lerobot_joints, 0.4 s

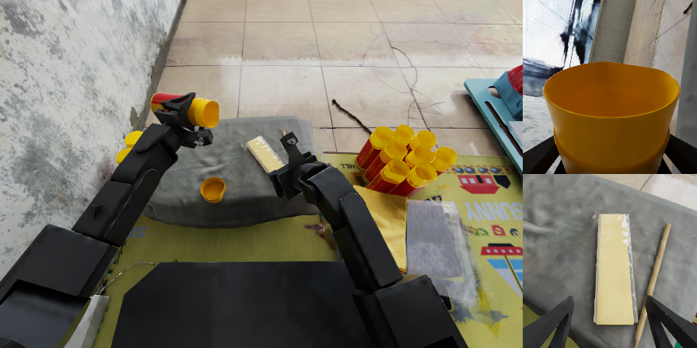R joints -2 2 17 -94 -4 15 48, 525 -33 258, 62 41 -67, 54 -84 -1, 70. L joints 14 -23 -22 81 -49 -2 10, 652 181 353, 90 -44 -4, -15 -21 -97, 63. Torso joints 320. Base. Camera 219 23 775, 49 0 -87, -1 -100 0
{"right_j1.pos": -2.0, "right_j2.pos": 1.5, "right_j3.pos": 17.2, "right_j4.pos": -94.4, "right_j5.pos": -4.5, "right_j6.pos": 15.0, "right_j7.pos": 48.5, "right_grip.pos": 70, "left_j1.pos": 14.3, "left_j2.pos": -23.3, "left_j3.pos": -21.7, "left_j4.pos": 81.3, "left_j5.pos": -49.3, "left_j6.pos": -2.2, "left_j7.pos": 9.7, "left_grip.pos": 63, "t1.pos": 320.0, "forward.pos": 0.0, "left.pos": 0.0, "turn_left.pos": 0.0}

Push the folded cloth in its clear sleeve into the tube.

{"right_j1.pos": -2.1, "right_j2.pos": 2.1, "right_j3.pos": 17.9, "right_j4.pos": -94.4, "right_j5.pos": -4.6, "right_j6.pos": 14.8, "right_j7.pos": 48.5, "right_grip.pos": 70, "left_j1.pos": 14.1, "left_j2.pos": -23.3, "left_j3.pos": -22.0, "left_j4.pos": 78.2, "left_j5.pos": -53.7, "left_j6.pos": 3.9, "left_j7.pos": 10.1, "left_grip.pos": 40, "t1.pos": 320.0, "forward.pos": 0.0, "left.pos": 0.1, "turn_left.pos": 0.0}
